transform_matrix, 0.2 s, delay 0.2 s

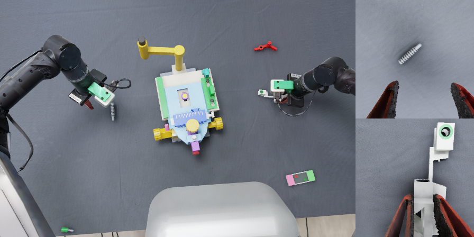R 476 -348 29, 3 26 -96, 98 -18 -2, 18. L 494 260 145, -19 -10 -98, -74 66 7, 55. Camera 169 47 1035, 26 -3 -97, -10 -99 0
right matrix: 0.176 0.984 0.030 0.476 0.948 -0.178 0.264 -0.348 0.265 -0.018 -0.964 0.029; gripper: 0.018
left matrix: -0.640 -0.744 -0.190 0.494 -0.741 0.664 -0.104 0.260 0.204 0.074 -0.976 0.145; gripper: 0.055

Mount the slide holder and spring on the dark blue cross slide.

right matrix: 0.177 0.984 0.030 0.477 0.948 -0.178 0.263 -0.348 0.264 -0.018 -0.964 0.053; gripper: 0.000
left matrix: -0.639 -0.745 -0.190 0.494 -0.742 0.662 -0.104 0.260 0.204 0.074 -0.976 0.145; gripper: 0.056
